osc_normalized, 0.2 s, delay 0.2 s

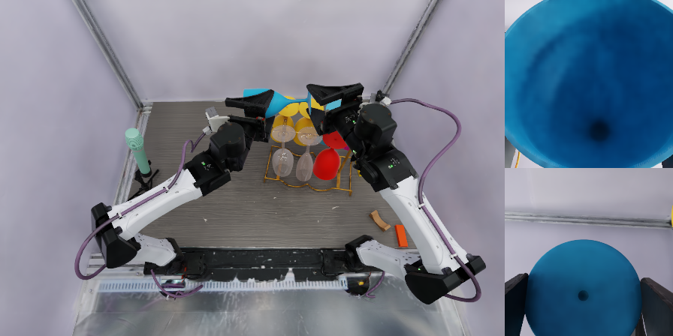R 321 -133 463, 94 33 -6, -2 -13 -99, 75. L 319 -19 441, 95 -31 -1, 4 8 100, 87. Camera -162 11 973, 49 2 -87, -1 -100 -3

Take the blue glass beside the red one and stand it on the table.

[0.000, 0.000, 0.000, 0.000, 0.000, 0.000, -0.41, 0.000, 0.000, 0.000, 0.000, 0.000, 0.000, -1.00]
